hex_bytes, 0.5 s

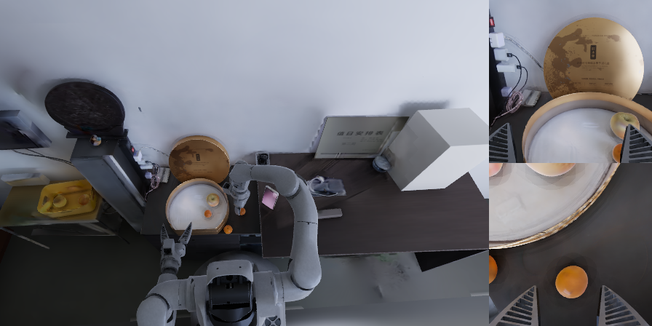R -24 1384 582, 1 100 0, 44 0 90, 66. L -326 1236 430, -6 36 93, 100 2 6, 119. Camera 1457, 0 84 54, 100 0 0

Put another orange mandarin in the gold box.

8027F98828008008006FB800800800800800800023
